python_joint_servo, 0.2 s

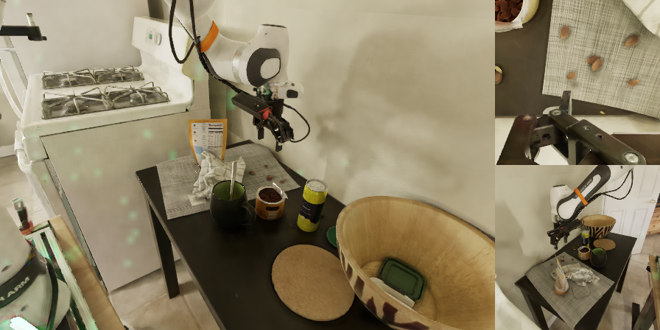R joints 4 30 -1 -103 0 139 12, 679 35 138, 9 0 -100, 16 99 1, 89. Camera 105 -426 519, 61 59 -53, 72 -70 5
arm.servo_j([0.064, 0.523, -0.013, -1.794, -0.004, 2.421, 0.212])
arm.gripper.move(0.089)

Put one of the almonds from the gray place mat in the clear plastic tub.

arm.servo_j([0.079, 0.556, -0.023, -1.776, -0.019, 2.434, 0.235])
